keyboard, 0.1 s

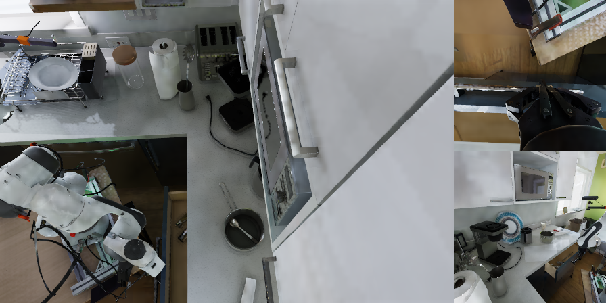R -317 1388 161, -4 100 -1, -10 0 99, 0. Camera 1315, 1 89 46, 100 -1 0

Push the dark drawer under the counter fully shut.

> d14 w1 l3
